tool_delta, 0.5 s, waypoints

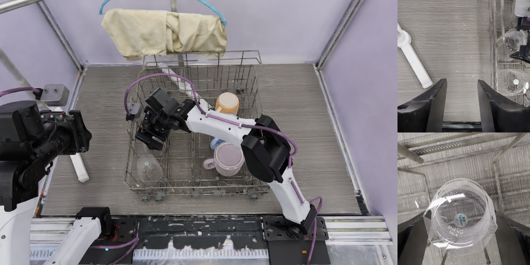R -175 750 409, -68 73 11, 17 2 98, 72. L -316 536 305, -1 58 81, 100 1 1, 37. Camera 856, -1 87 50, 100 1 0

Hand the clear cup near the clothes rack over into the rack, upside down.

R502500502499502498460 L500500500500500500501
